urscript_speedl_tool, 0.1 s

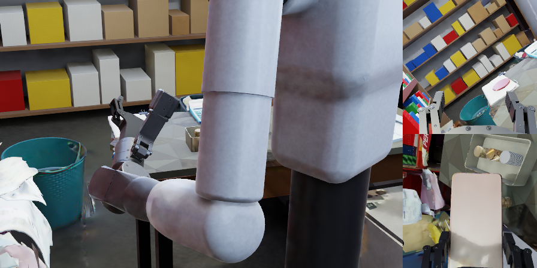R 169 416 1325, -76 63 -13, 55 74 39, 62. L -137 391 1130, -3 -21 98, 80 58 15, 72. Camera 569, 0 37 93, 100 0 0

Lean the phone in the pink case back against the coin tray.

speedl(in_tool([-0.015, -0.107, 0.094, 0.63, -0.28, 0.21]), a=5) # right
rq_move(86) # right
speedl(in_tool([0.044, 0.082, 0.063, -0.32, 0.43, 0.44]), a=5) # left
rq_move(0) # left
